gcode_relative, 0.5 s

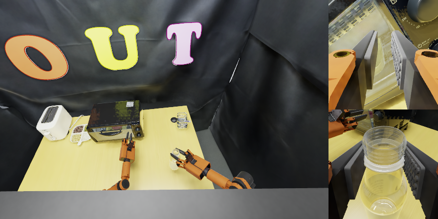R 386 -64 251, 65 63 -42, 70 -71 0, 33. L 566 230 144, 98 10 -15, 0 -82 -57, 14. Base. Camera 56 0 982, 66 -1 -75, -1 -100 0

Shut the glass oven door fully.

T1 G91 G1 X0.0 Y0.0 Z0.0 A0.0 B0.0 C0.0 S30.0
T2 G91 G1 X12.4 Y1.9 Z2.5 A0.2 B-1.0 C-0.1 S15.9
